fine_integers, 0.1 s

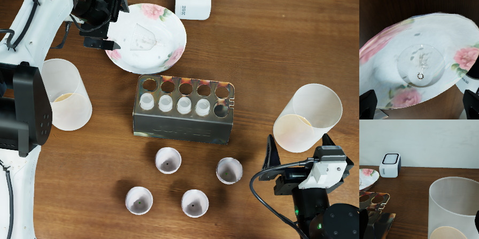R 245 -238 184, 99 7 -9, 6 -100 -4, 99. L 534 111 100, 24 -42 -87, 92 -19 34, 81. Camera 4 3 856, 38 -4 -92, 1 -100 4
24493,-23779,18354,-22684,-252,-20634,9900,53446,11061,10006,20982,16003,-909,8105

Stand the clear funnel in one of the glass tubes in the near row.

24493,-23778,18358,-22683,-253,-20636,9900,54119,9707,7957,21024,16068,-971,8032
